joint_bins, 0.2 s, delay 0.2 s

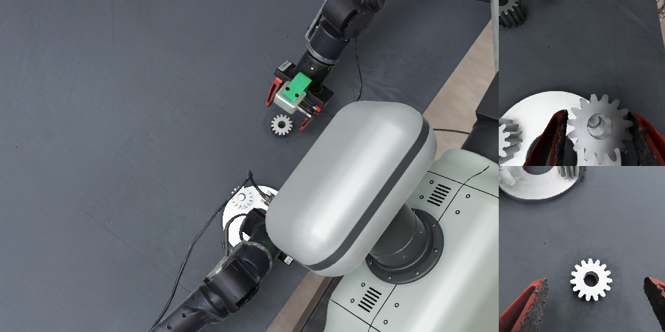R joints 9 119 -48 -17 -39 -22, 288 -159 70, 1 67 -74, 100 -2 0, 68. L joints 4 144 -34 54 64 -14, 175 9 63, -2 -67 -75, -100 2 1, 42. Camera 166 137 1205, 10 -14 -98, -81 -59 0

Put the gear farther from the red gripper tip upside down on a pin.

121 135 122 119 130 131 188 129 129 127 129 128 129 0
